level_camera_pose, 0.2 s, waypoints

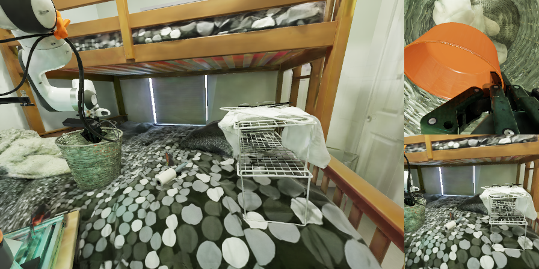R -591 282 773, -11 99 8, -99 -11 0, 6. Camera 491, -1 30 96, 100 4 0
R352570443489599508401489500006

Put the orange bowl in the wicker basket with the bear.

R353573443489599510401489501000
